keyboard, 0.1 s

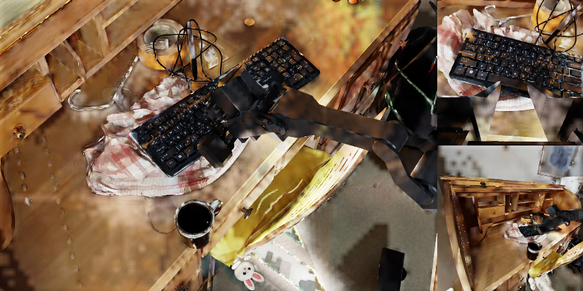R 5 984 627, -49 79 36, 59 -1 81, 48. Camera 1049, 0 86 51, 100 0 0

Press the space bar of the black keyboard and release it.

> d9 r16 s6 z38
